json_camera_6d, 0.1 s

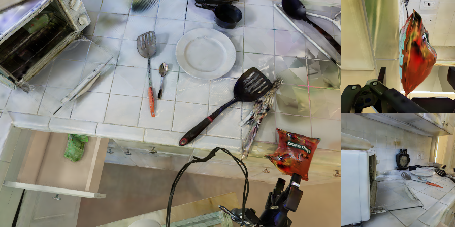R 344 182 706, 46 -81 37, 3 -40 -92, 87. Camera 755, 0 -34 -94
{"arm": {"position": [0.344, 0.182, 0.706], "rotation": [-0.886, -0.435, 0.160, 0.032, -0.402, -0.915], "gripper": 0.087}}

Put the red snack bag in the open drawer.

{"arm": {"position": [0.344, 0.181, 0.705], "rotation": [-0.886, -0.435, 0.161, 0.030, -0.399, -0.916], "gripper": 0.087}}
